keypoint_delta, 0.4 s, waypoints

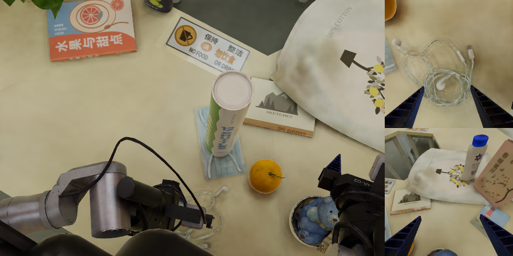R 331 901 153, 28 61 74, 94 -2 -34, 103. L -26 1070 61, 45 89 -10, -20 -1 -98, 82. Camera 1110, 0 97 25, 100 0 0

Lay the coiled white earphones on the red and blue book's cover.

L415464605519500530488498505
